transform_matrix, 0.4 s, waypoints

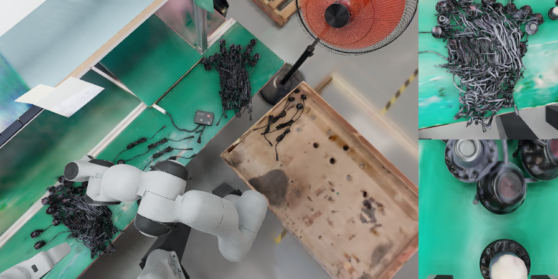R 538 177 181, -1 -3 -100, 96 28 -2, 51. L 307 397 453, 4 -3 -100, 0 -100 3, 78. Camera 226 -239 1246, 13 -10 -99, -59 -81 0
right matrix: -0.278 0.960 -0.010 0.538 0.960 0.278 -0.030 0.177 -0.026 -0.018 -0.999 0.181; gripper: 0.051
left matrix: 0.999 0.004 0.040 0.307 0.005 -1.000 -0.029 0.397 0.040 0.029 -0.999 0.453; gripper: 0.078

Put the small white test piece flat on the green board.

right matrix: -0.295 0.956 -0.004 0.546 0.956 0.295 -0.006 0.184 -0.005 -0.005 -1.000 0.173; gripper: 0.036
